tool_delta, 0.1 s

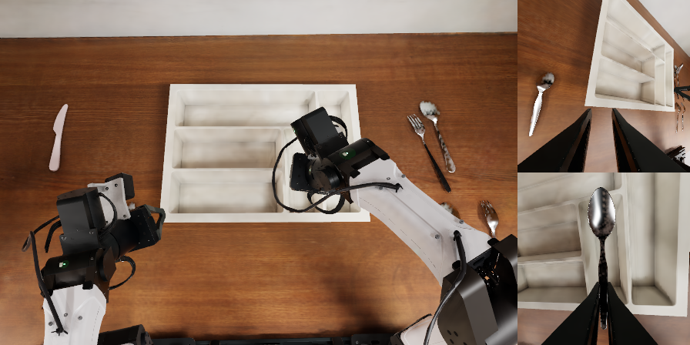R 106 782 301, -12 95 30, 98 15 -9, 10. L -190 769 215, 33 76 56, 87 -47 14, 29. Camera 886, 1 93 37, 100 -1 0

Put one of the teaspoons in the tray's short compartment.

R519507513485505488490 L510437493532481536501
